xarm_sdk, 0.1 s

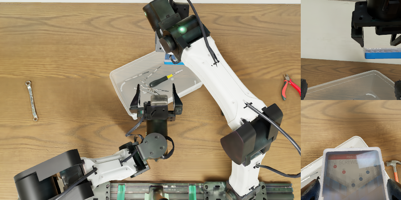R 439 -57 245, 54 -16 -83, -10 -99 12, 69. L 284 8 239, 100 1 4, 1 -100 4, 93. Camera 30 25 903, 31 0 -95, 1 -100 0
right.set_servo_cartesian([439.0, -57.0, 244.6, 171.4, -33.4, -1.2])
right.set_gripper_position(626)
left.set_servo_cartesian([284.5, 7.9, 239.3, 44.2, -86.4, 136.6])
left.set_gripper_position(847)

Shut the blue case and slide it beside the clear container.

right.set_servo_cartesian([438.0, -54.1, 243.9, 171.1, -33.4, -0.7])
right.set_gripper_position(526)
left.set_servo_cartesian([278.2, 49.2, 240.0, 76.1, -84.1, 108.7])
left.set_gripper_position(849)
